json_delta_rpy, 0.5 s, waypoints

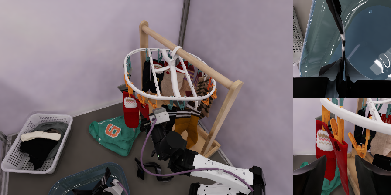R 308 -190 405, 98 -7 19, -7 -100 1, 50. L 215 113 65, 79 -19 -58, -60 -44 -68, 4. Camera -121 -16 1013, 62 -24 -74, -38 -93 -1

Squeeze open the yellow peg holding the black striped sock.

{"right": {"position": {"x": -0.1, "y": -0.1, "z": 0.1}}, "left": {"position": {"x": -3.8, "y": -15.5, "z": -4.6}, "rotation": {"roll": 2.8, "pitch": 2.7, "yaw": -1.4}, "grip": 0.00}}
